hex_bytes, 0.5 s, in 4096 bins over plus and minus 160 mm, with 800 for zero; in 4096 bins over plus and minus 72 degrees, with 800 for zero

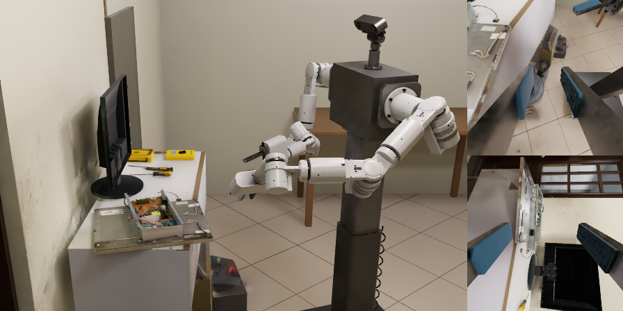R 51 730 1837, -77 11 -63, -8 -99 -7, 76. L 41 749 1654, -24 68 70, 95 0 33, 31. Base. Camera 849, 0 34 94, 100 0 0

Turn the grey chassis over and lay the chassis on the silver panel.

80080080080080080033F800800800800800800ABD93780D800
